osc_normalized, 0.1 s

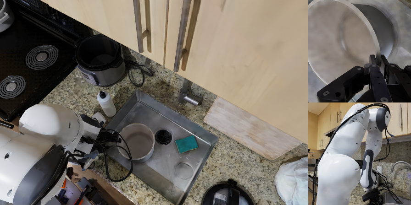R 423 86 134, 36 -42 -84, -53 64 -55, 10. Camera 328 -242 1135, 34 29 -89, 65 -76 0

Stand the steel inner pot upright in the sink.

[0.002, 0.005, 0.001, 0.002, 0.005, 0.003, 0.28]
